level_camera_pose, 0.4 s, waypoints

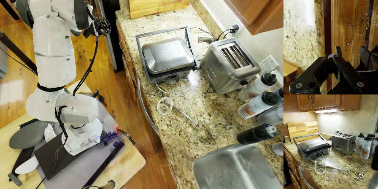R -250 826 884, 59 79 18, -75 62 -24, 34. Camera 871, 0 90 43, 100 0 0
R438707471559579518425562476034

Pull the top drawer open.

R445740479571567522436574480034
